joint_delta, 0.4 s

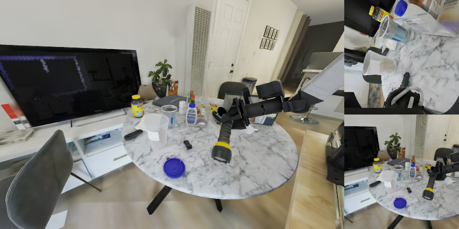R joints 2 87 19 39 -22 52, 328 107 133, 80 40 -45, -16 -58 -80, 52. Camera 161 548 394, 69 -57 -46, -64 -77 0

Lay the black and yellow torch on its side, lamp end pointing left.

R482605476558497614459
